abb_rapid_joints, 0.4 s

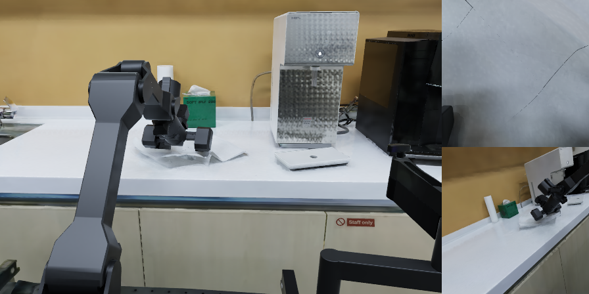R joints -2 132 101 -9 6 5, 621 -37 24, 76 -13 -64, -17 -99 0, 86. Camera -340 -186 344, 95 4 -31, 5 -100 0
MoveAbsJ [-1.6,132.4,101.4,-8.8,6.4,4.7], vmax, fine, tool0;
g_MoveTo 86.0;

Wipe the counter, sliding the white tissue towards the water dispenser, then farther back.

MoveAbsJ [-1.2,132.5,101.1,-8.6,6.9,4.4], vmax, fine, tool0;
